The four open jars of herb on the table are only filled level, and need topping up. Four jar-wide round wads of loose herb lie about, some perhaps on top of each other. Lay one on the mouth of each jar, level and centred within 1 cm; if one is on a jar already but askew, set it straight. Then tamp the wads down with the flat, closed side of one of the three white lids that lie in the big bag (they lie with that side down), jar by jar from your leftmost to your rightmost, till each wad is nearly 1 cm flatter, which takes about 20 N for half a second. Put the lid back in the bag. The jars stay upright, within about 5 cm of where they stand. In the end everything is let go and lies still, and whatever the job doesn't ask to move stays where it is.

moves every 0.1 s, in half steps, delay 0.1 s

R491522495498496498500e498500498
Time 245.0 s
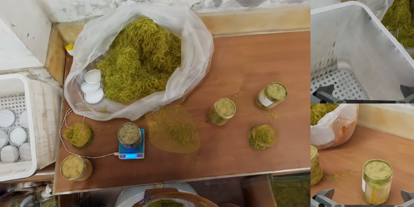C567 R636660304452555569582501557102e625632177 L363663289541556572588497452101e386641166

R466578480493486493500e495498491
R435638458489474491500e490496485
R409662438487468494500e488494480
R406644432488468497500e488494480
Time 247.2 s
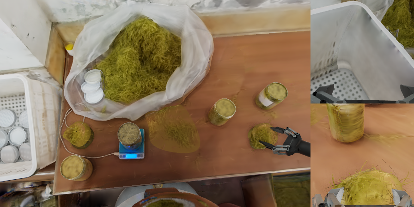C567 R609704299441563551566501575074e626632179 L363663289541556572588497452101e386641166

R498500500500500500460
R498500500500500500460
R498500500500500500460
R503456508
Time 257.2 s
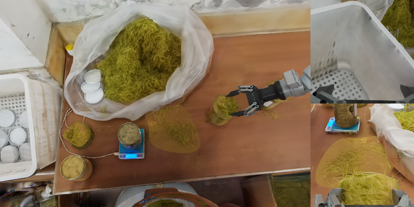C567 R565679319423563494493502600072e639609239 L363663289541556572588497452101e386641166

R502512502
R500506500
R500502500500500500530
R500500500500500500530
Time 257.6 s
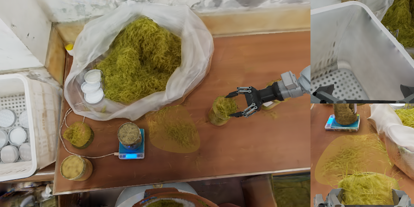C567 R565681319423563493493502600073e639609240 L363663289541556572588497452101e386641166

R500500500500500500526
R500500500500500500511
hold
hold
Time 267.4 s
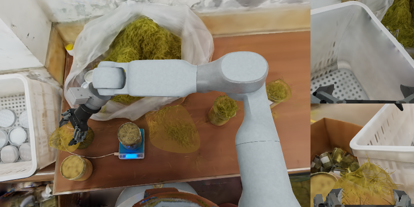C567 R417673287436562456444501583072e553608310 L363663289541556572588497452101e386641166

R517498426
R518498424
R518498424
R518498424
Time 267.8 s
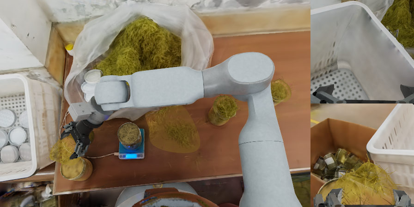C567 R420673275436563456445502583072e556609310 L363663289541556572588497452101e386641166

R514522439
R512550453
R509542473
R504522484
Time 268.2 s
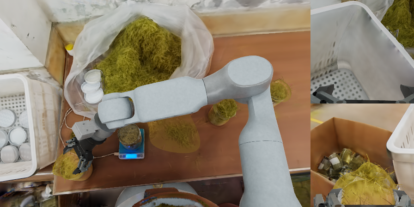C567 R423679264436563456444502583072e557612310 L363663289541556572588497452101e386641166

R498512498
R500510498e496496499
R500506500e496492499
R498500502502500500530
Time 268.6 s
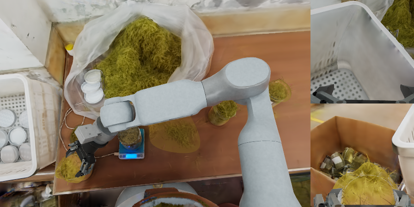C567 R423682263436562455444502583072e557614310 L363663289541556572588497452101e386641166

R498500502502502500530
R498498502502500500527
R500498498500500500511
hold
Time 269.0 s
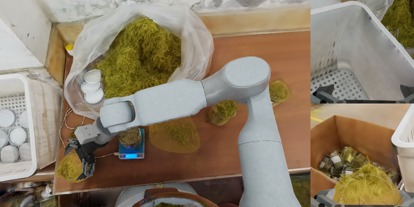C567 R423682263436563456444502583100e557613310 L363663289541556572588497452101e386641166

hold
hold
hold
R500458500
R500418500
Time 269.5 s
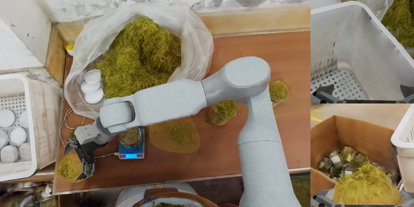C567 R423681263436563456445502583101e557612310 L363663289541556572588497452101e386641166

R498392502
R500396500
R500396502e503416490
R498394502e502404486
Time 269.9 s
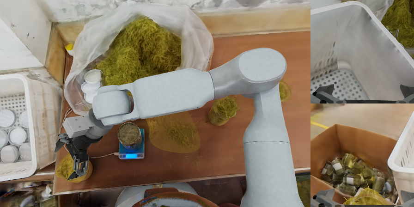C567 R423661263436562456445503583101e559602309 L363663289541556572588497452101e386641166

R499396506
R499398506
R497438508e502444484
R497478506e499464490
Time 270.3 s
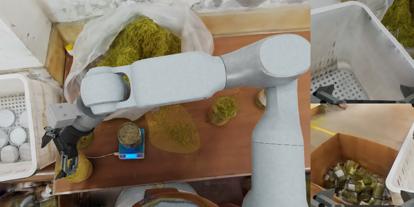C567 R423642263436562455444502583101e560588307 L363663289541556572588497452101e386641166

R501504506
hold
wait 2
R495520524500504498500e498514504
R488574579502514496500e496554516
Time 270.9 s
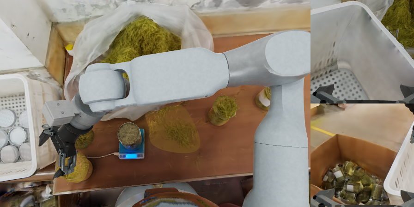C567 R423641264435563456445501583101e560586306 L363663289541556572588497452101e386641166

R487652635503524490500e497604526
R502718661504532484500e497640524
R524750646504532480500e498650514
R539734604503524478500e500632502
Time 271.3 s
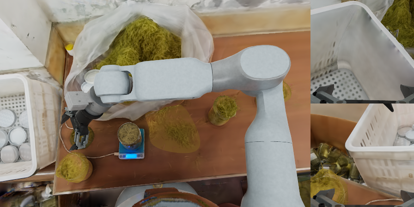C567 R422673290434569471459500591101e559603310 L363663289541556572588497452101e386641166

R535662559502514484500e498588498
R513568522501506494500e498538498
R501512504
hold
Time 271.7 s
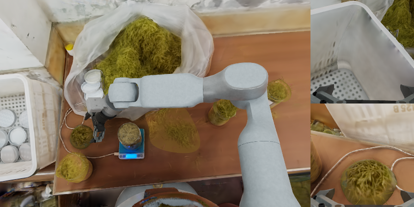C567 R427700301438575478468502595101e559620310 L363663289541556572588497452101e386641166

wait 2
R480522496
R463546489
R464554483e448508499
R477540491e460492501
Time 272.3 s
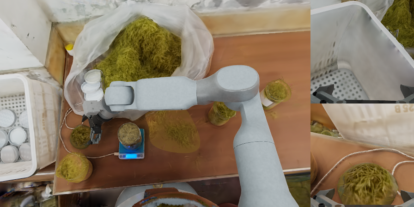C567 R422705299438575477467502595101e554622310 L363663289541556572588497452101e386641166

R486526502
R490516503
R494510499
R498506500500500498460e492490501
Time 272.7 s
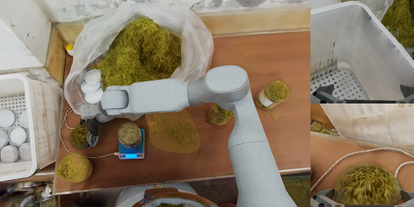C567 R419709299438575478468501595101e549622310 L363663289541556572588497452101e386641166

R500504500500500498460e492490501
R500502502500500500460
R502502500500502500460
R502502500500500500460
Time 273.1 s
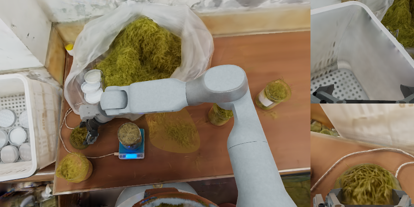C567 R418710299438575478468501595073e548621310 L363663289541556572588497452101e386641166

R502502498500500500460
R502502500500500500460
R510458499
R518414498
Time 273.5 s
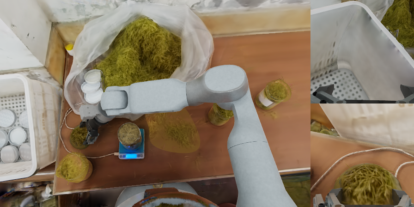C567 R419709299438575478468502595073e549619310 L363663289541556572588497452101e386641166

R529386498
R541390491e550416500
R550396490e553410495
R549396494
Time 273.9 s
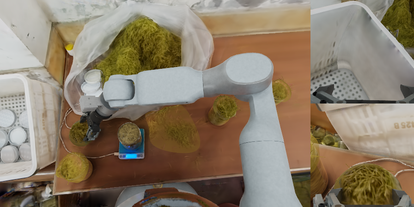C567 R426689298438575478469502595073e558607310 L363663289541556572588497452101e386641166

R547398492
R545396492e549408476
R527436493e527432481
R510478499
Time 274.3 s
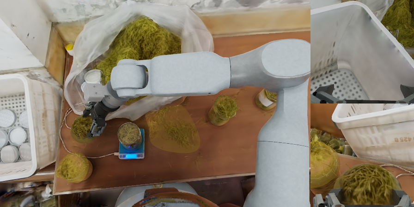C567 R435670297438575478468502595073e568592307 L363663289541556572588497452101e386641166

R503504494
hold
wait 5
R529498496
R559496493
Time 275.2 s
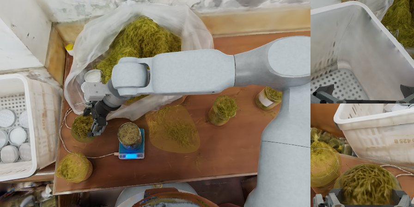C567 R437669297438575478468502595073e570589306 L363663289541556572588497452101e386641166

R573496495e558460473
R572496491e552452468
R575498493
R573500493
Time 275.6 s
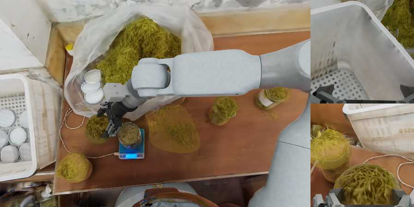C567 R450668296438575478468501595073e581583301 L363663289541556572588497452101e386641166

R572498491
R572496489e555472461
R570496491e552470458
R559524493
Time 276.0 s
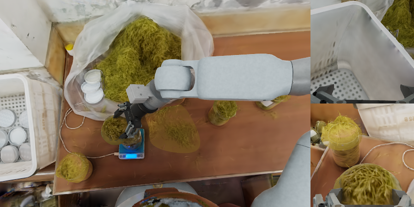C567 R465668294438575478468502595073e593581295 L363663289541556572588497452101e386641166

R547550496
R527542493
R509522495
R500514500
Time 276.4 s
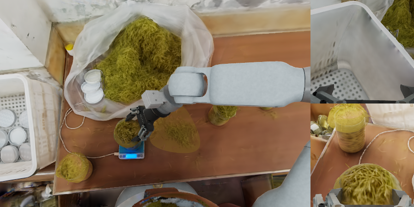C567 R473674294438575478468502595073e599582292 L363663289541556572588497452101e386641166

R500512500
R500508500
R500502502500500500529
R500500502500500500529
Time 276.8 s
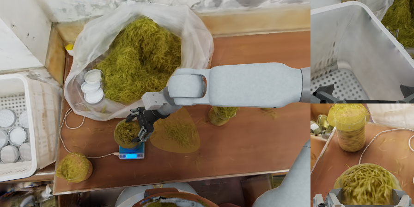C567 R472676293438575477468502595074e598582292 L363663289541556572588497452101e386641166

R500500502500500500526
R500500502500500500510
hold
hold
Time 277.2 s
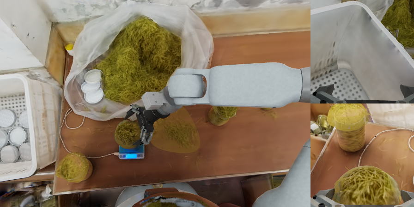C567 R472676293438575478468502595101e599582292 L363663289541556572588497452101e386641166

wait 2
R497466506498506500500
R495434511498512500500
R487432525500520502500
R484452528498526504500e504470482
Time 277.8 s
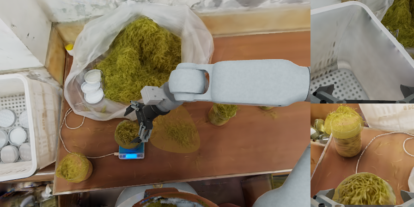C567 R471668295437575480474503597101e600580290 L363663289541556572588497452101e386641166

R492478515496516501500e499478490
R499492504
hold
hold
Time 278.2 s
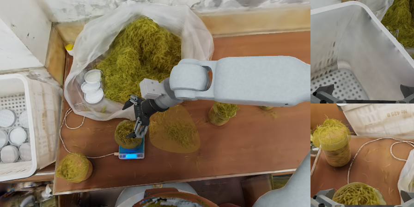C567 R470664298434574485483505598101e600577289 L363663289541556572588497452101e386641166

hold
R493502511502504500500e498504504
R468504542503512504500e485520520
R435506581505520511500e469542540
R409510617504530517500e453566555
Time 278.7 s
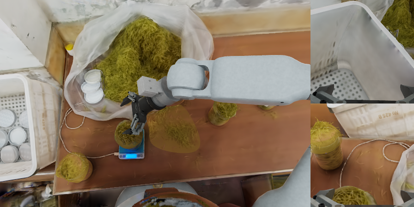C567 R465665304432573490488503599101e597580291 L363663289541556572588497452101e386641166

R393516642501542520500e442590561
R392526656499550520500e434610560
R401538659496554520500e429626554
R420554653490558517500e426636541
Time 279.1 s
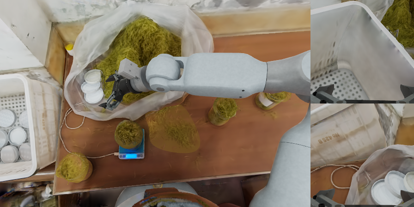C567 R444668333424563514519501598101e586598302 L363663289541556572588497452101e386641166

R444574638482558512500e430638525
R468588613479554507500e434628510
R487590589479548505500e446610499
R499580558484538502500e459586493
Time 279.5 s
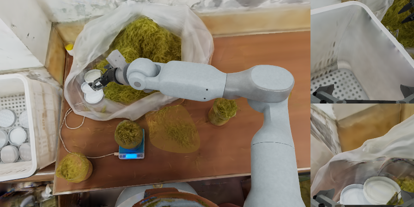C567 R434683359430561537555513583101e573622307 L363663289541556572588497452101e386641166

R504552533488524500500e475552493
R500520512494510501500e490522497
R501502506
hold
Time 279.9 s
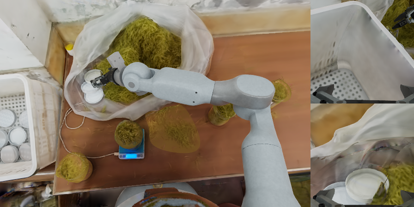C567 R434692365435563543566519573101e567632307 L363663289541556572588497452101e386641166

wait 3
R483522510
R465544518
R472546515e457482509
R477546521e454474510
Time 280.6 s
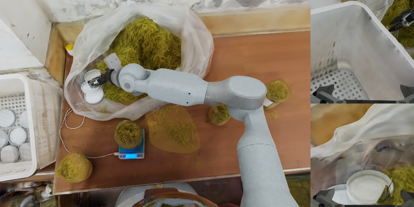C567 R429697366434563542566520573101e562634307 L363663289541556572588497452101e386641166

R471546535
R475540525
R488528519
R492516517e475482505
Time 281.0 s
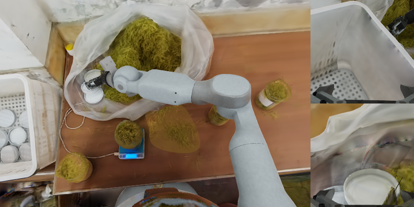C567 R423704370435563542566519573101e553632308 L363663289541556572588497452101e386641166

R493512511e477476505
R497506510
R501502508502500498460
R500500502500500500460
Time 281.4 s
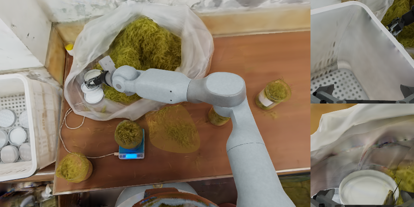C567 R422706372435563543566519573097e550630308 L363663289541556572588497452101e386641166

R500500502500500500460
R502500502500500500460
R502500502500500500460
R500498500500500500460
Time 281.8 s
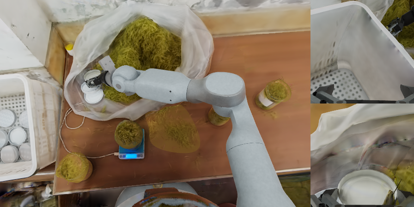C567 R422707372435563543566519573087e550630308 L363663289541556572588497452101e386641166

R506482501
R510466499
R530444472
R544432441e574448507
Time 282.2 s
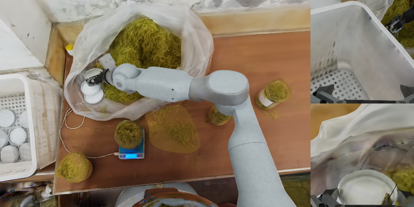C567 R424702372436563543567519572087e553627309 L363663289541556572588497452101e386641166

R545432415e578446502
R538436404
R533442395500494500490
R527438397502492502490
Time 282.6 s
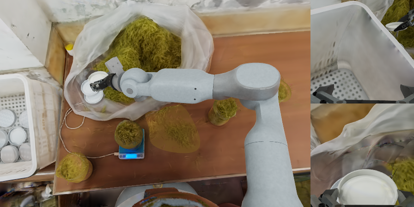C567 R434690357436563543567518572087e567618309 L363663289541556572588497452101e386641166

R511434397504484502490
R499436395504476501490
R487434398506470501490
R482432401508468501490
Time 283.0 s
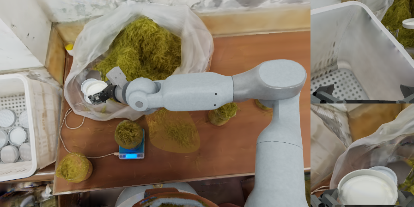C567 R436678338431562537558517580087e576612307 L363663289541556572588497452101e386641166

R480434403508468503490
R480432403508468503490
R482436403508468503490
R480432405510468503490
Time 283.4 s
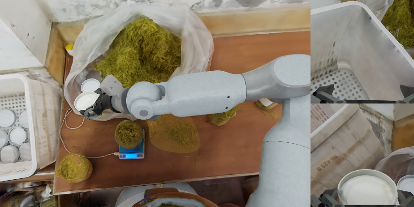C567 R433665318423559523538513591087e579605306 L363663289541556572588497452101e386641166

R482434405507468505490
R480434405507468505490e497444494
R491462444504480502490e497458494
R498486482502494500490
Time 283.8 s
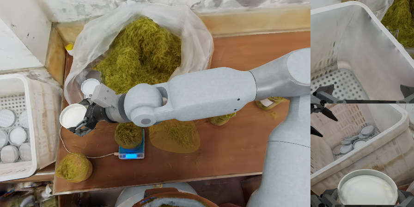C567 R429652300418556509517510598087e579597305 L363663289541556572588497452101e386641166

hold
hold
hold
hold
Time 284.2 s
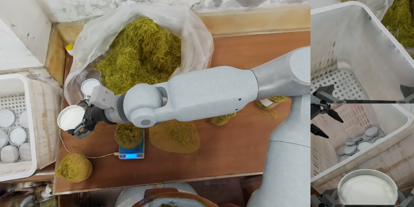C567 R429652299418556508516509598087e579596305 L363663289541556572588497452101e386641166

R495514473502486502490
R489528446505474505490
R493526459502482502490
R492526455502482502490e487502504
R487526444503474504490e483506506
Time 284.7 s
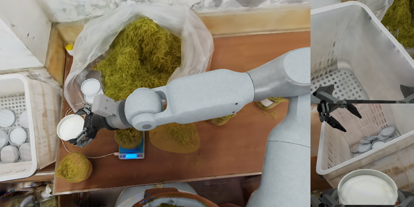C567 R428656291416554499503507600087e578598306 L363663289541556572588497452101e386641166

R493526457502482502490
R491524463501482504490
R489528446503474506490
R491526459502482502490
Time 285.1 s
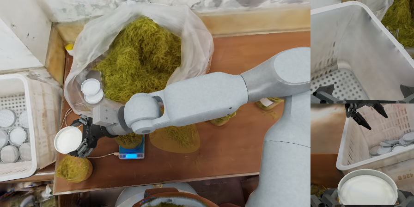C567 R426660281415551486486504599087e575599307 L363663289541556572588497452101e386641166

R491524461500482502490
R486526448501476506490
R491526463501482504490
R493526461499482504490
